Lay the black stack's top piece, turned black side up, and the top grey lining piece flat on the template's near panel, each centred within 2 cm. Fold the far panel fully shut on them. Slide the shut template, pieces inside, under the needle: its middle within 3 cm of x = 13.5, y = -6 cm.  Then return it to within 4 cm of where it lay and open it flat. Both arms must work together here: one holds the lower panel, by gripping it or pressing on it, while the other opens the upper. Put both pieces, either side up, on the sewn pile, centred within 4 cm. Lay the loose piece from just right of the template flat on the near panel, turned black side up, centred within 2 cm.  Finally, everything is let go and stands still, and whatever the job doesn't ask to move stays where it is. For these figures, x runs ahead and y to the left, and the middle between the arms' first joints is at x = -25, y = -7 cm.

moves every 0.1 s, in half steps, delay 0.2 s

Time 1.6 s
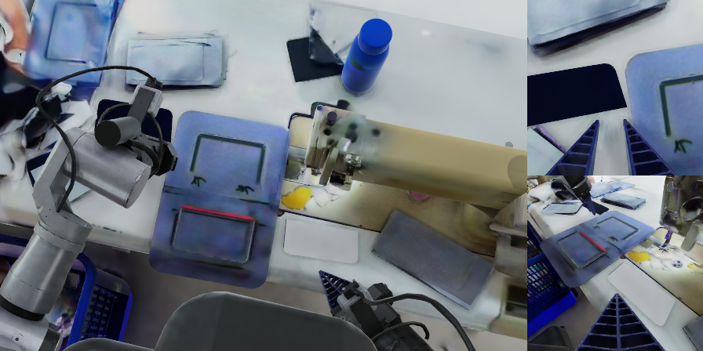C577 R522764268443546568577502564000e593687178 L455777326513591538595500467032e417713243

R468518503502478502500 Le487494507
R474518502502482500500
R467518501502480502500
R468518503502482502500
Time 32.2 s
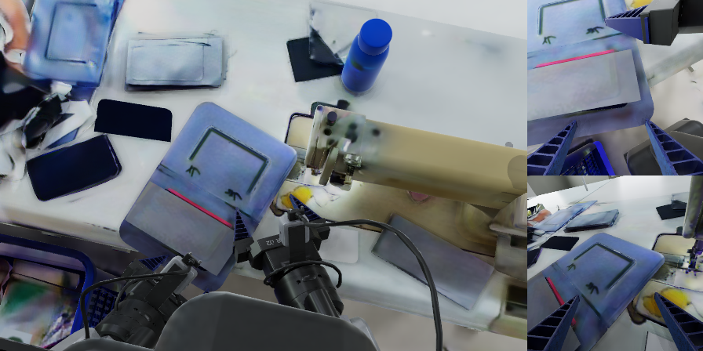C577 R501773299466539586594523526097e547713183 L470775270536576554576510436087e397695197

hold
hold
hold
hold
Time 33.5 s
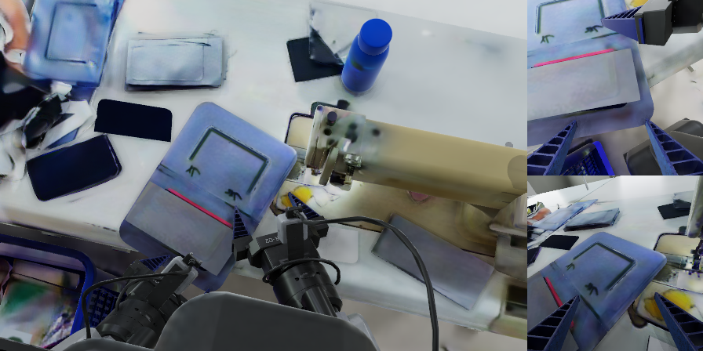C577 R501774300466540585594522527097e547713184 L470776270536576554576509436087e397696197

L498506502
L496508501
L500500500
hold
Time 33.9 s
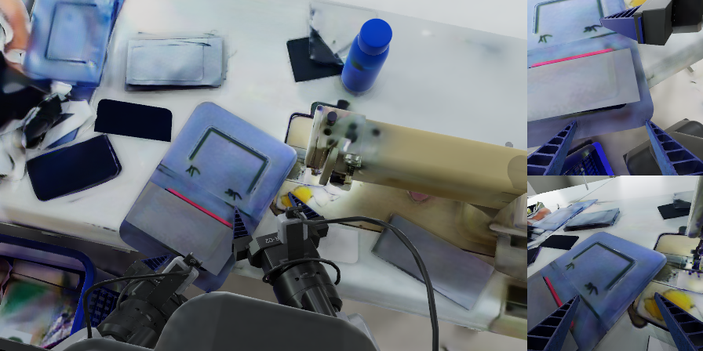C577 R501774300466540585594522527097e547713184 L471776270537576554576509435087e397696197

hold
hold
L498506498
L495508497
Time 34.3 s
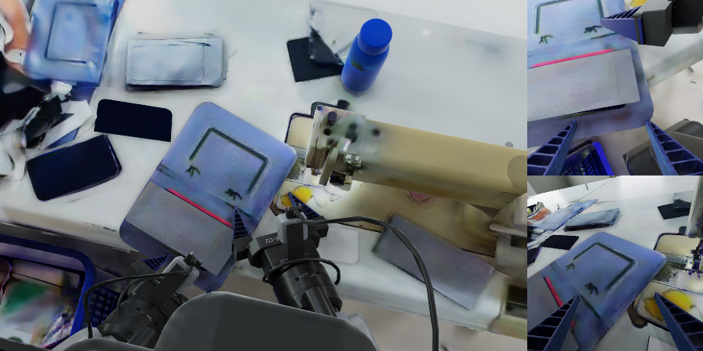C577 R501774300466540585594522527097e547713184 L471776270536576554576509436087e397696197

L493510497
L493512497
L493514497
L493514497
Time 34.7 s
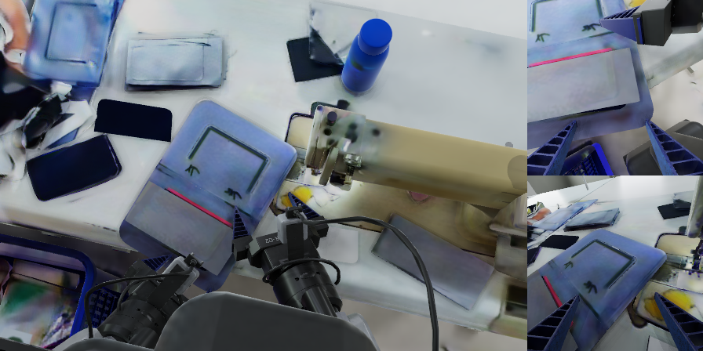C577 R501774300466540585594522527097e547713184 L471777270537575554576509435087e398696197

L493508497
L494506499
L494504499
L494504499
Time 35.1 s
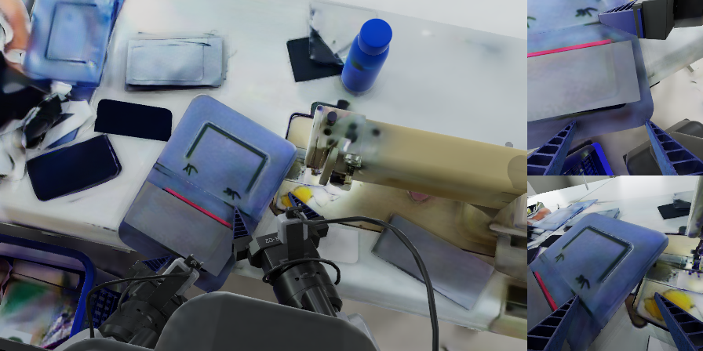C577 R501774300466540585594522527097e547713185 L471778270537576554576509435087e398696197

L494504499
L494504499
L494504499
L494504499
R498500500502498500500 L494504499
R495502503 L494504499
R487502507 L494504499
R480498511 L494504499
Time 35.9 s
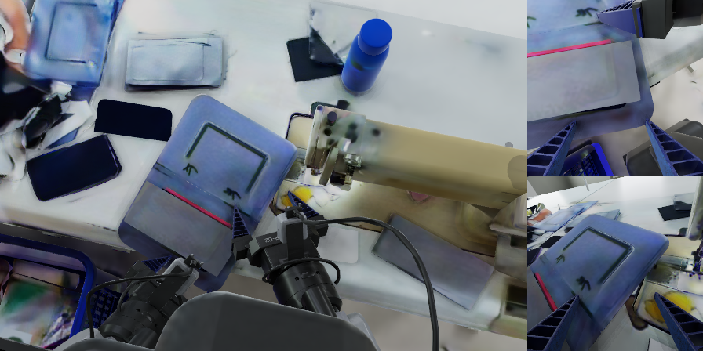C577 R501773300466539586594522527097e547714185 L471778270537576554576509435087e398696197

R476498514 L494504499
R474502514 L494504499
R480502513 L494504499
R486502509e499502513 L494504499
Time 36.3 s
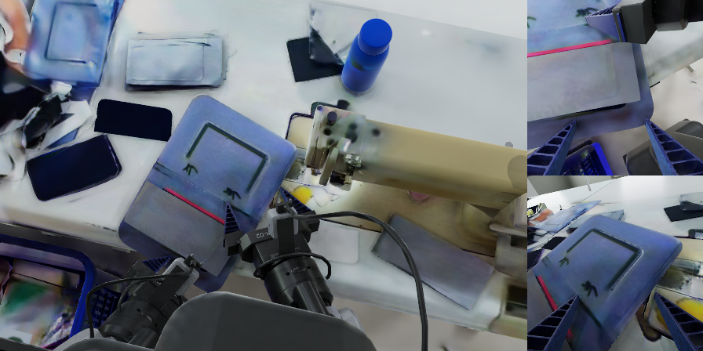C577 R497773303466539586594522528097e545714187 L471778270537576554576509435087e398696197

R496500499502486491500e543502519 L494504501500500498500
R500496490505470485500 L494504501
R506492490508468482500 L494504499496500499500
R502488491509470484500e575490534 L494504499
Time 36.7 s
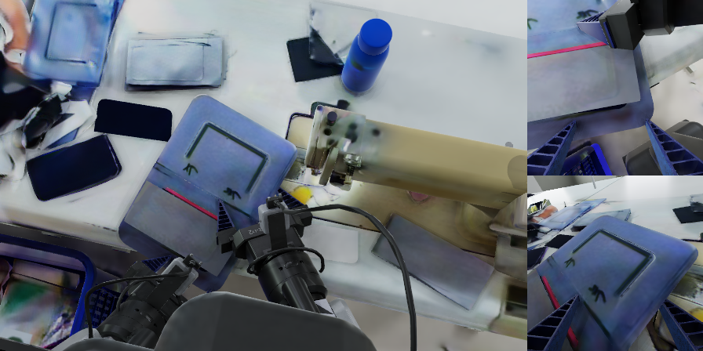C577 R495774303461540583592519534097e548715191 L471778270538575554576508435087e397696197

R498490490509474486500 L494502501496498499500
R498490490509478486500 L494502499495498497500
R497488488509480486500 L494502499495500497500
R497490488509482486500 L496502501495500497500
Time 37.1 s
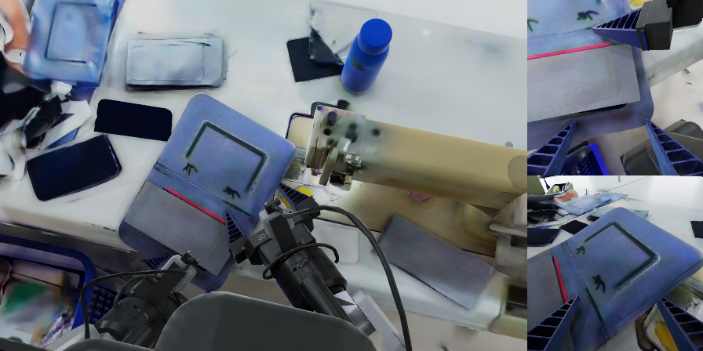C577 R496772301450540577585505552097e563713197 L471778270539576552576505435087e396696199

R497490488510484488500 L496502501
R497492488510484490500 L496502501496498499500
R498494492506488492500 L496502499
R498494492506488490500 L496502499
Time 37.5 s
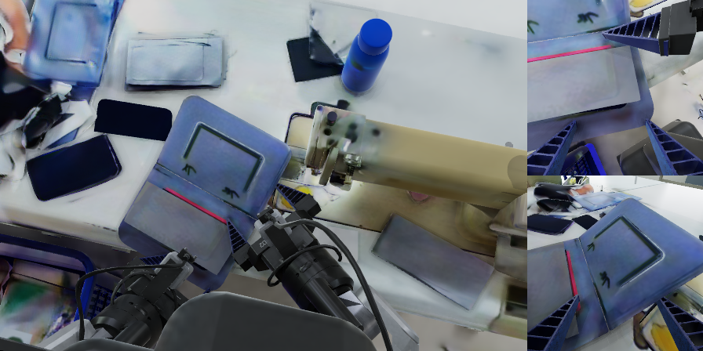C577 R495771299445541573578494562097e570711199 L470778270541576551576502435087e394696201

R498492490508486490500 L496502499498500498500
R500492492506488492500 L496502499
R499494496503494495500
R498496498
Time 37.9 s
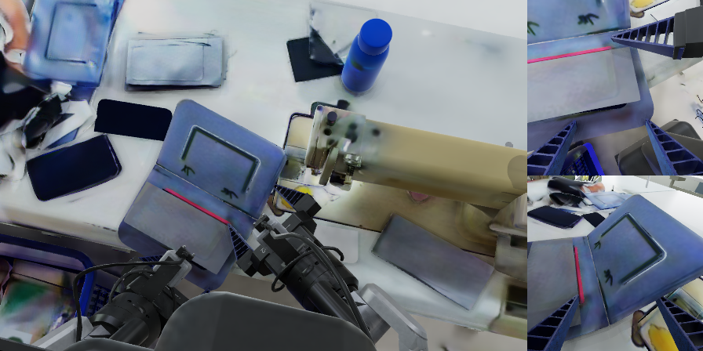C577 R495770297441541570572486568097e574709201 L470777270542576550576501435087e393695202

hold
hold
hold
hold
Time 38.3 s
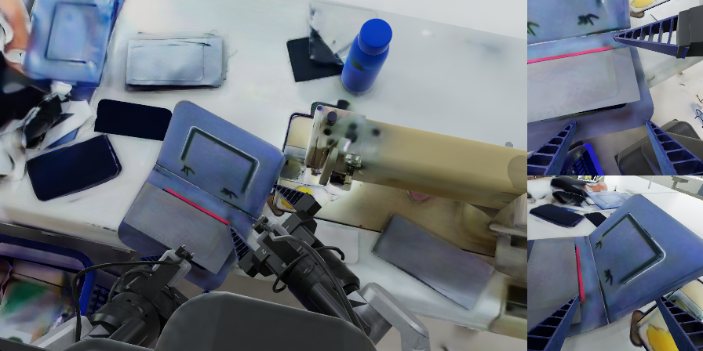C577 R495769297441541569571485569097e575708203 L470777270542576550576500435087e393695202

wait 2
R506492507506488492460
R512482516513476485460
R512478516517472484461
R504478507517472484480
R498484492516474482492
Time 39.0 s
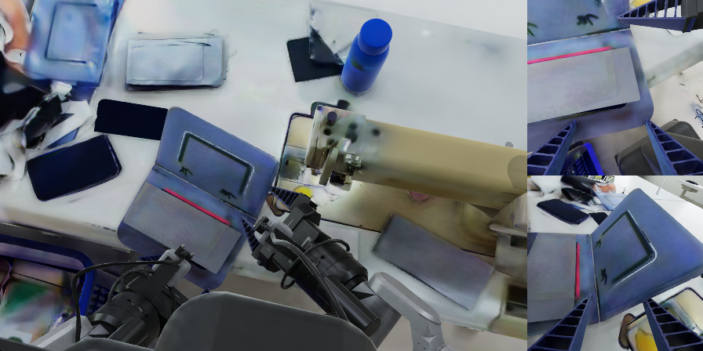C577 R497767299436542565561475575058e581705208 L470777270542576550576500435087e393695202

R494484481516474482500
R491488479517474484500
R493490489519474483500
R494492493519476483500
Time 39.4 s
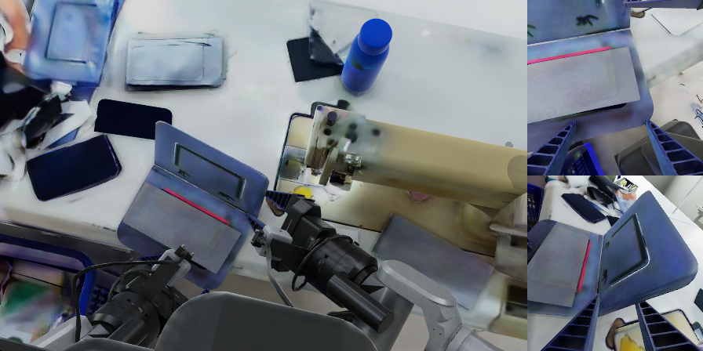C577 R496764297430543557541459581045e588698216 L470777270542576550576500435087e393695202

R492492494519476485500
R488492494519474485500
R489494496519474483500
R485498489519476485500
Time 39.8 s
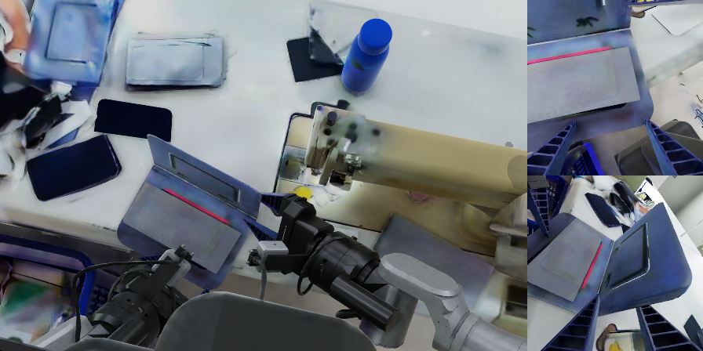C577 R494761295425543549520443580045e590694222 L470777270542576550576500435087e393695202

R481500480519476485500
R479506472519474485500
R479504470522474487500
R480512468520476489500
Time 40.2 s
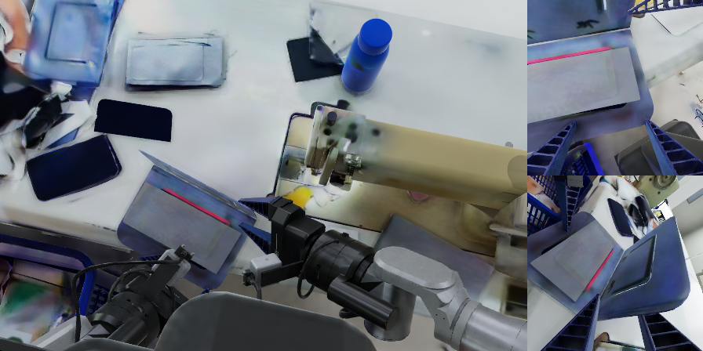C577 R490761291421545541498431572045e591691227 L470777270542576550576500435087e393695202

R478514466520476489500
R478524466522476487500 L484494491
R476530464521478485500 L467486483
R481536463521480485500 L451482482497502503500
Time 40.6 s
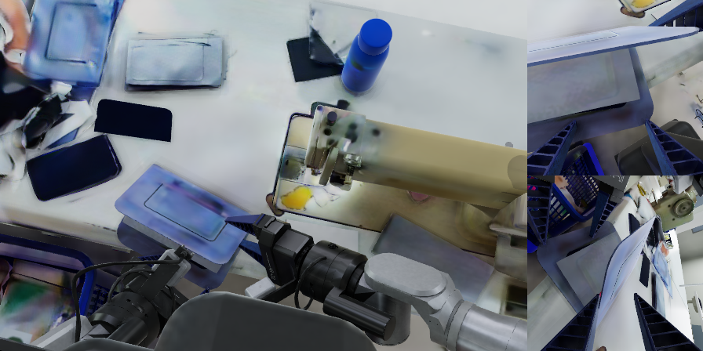C577 R486763284418547533478421557045e590691228 L469777270541576549576500435087e392694202

R490540463522480487500 L442480487493506506500
R497528478512490491500 L464486496497504503500
R504514489505496497500 L479490515492508510500
R506506490505494497500 L476494528484516520500
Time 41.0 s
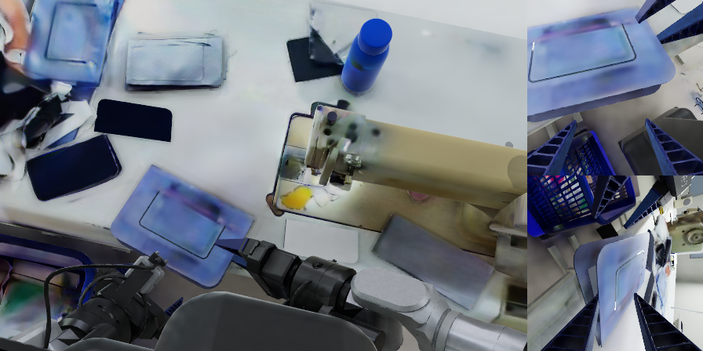C577 R483770277419550529462416540045e587695227 L458775266539580545575501434087e384687205

R512510489505496497500 L477488544484520522500
R516512488505496497500 L477490542484520522500
R518510488 L474492541484520522500
R519504494 L474494541482520522500
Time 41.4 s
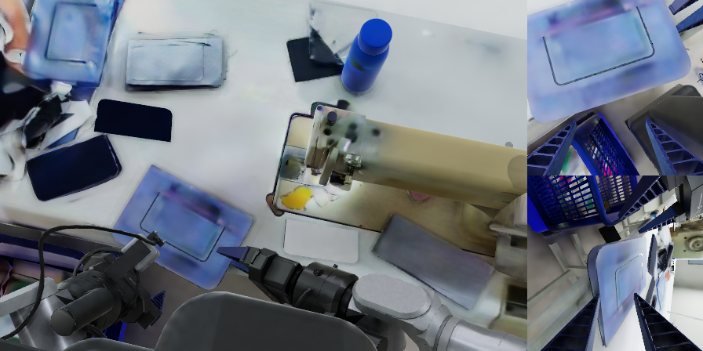C577 R484772274419551528459416534045e588695225 L451776271530590530568502427087e379686222

R526500523 L476494538486518522500
R529498545 L481494535489514517500
R533500556 L487496523490510512500
R522500536 L492498520495506507500
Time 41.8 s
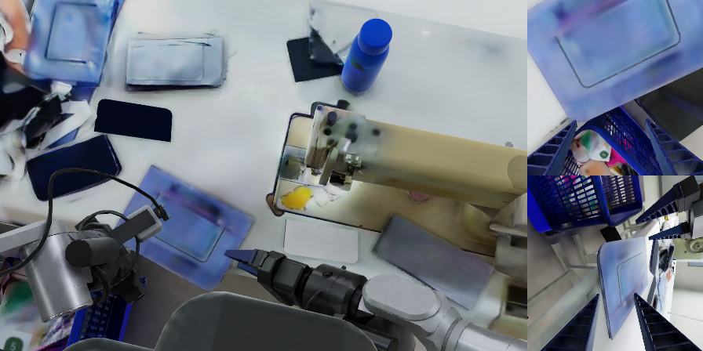C577 R488772275418551527458415534045e589694224 L445775277517597515557502418087e379685241

R512502518 L491498516492508510500
R506502507 L487500517489512513500
R503502503 L493498524492510510500
R503500503 L495500515494506508500
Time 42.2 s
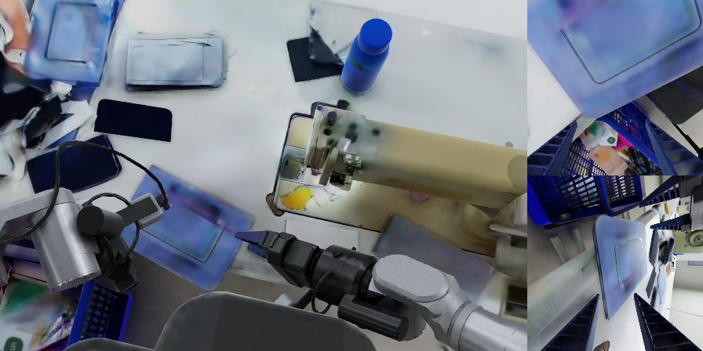C577 R492772281419551527458416533045e589693227 L441775281509599507552501415087e382686249

R503500503 L506502509497504503500
R503500503 L513504505
L515506505500504500500
L513506505
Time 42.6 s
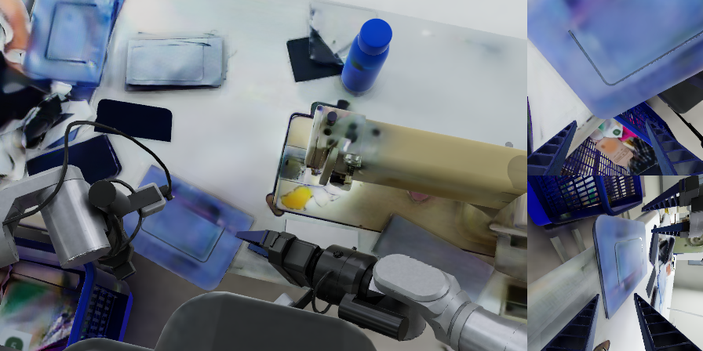C577 R492772281419551528458416533045e589693227 L440775284504600502549500413087e385687254

L514506507500502500500
L513506505
L511502504
L506500501
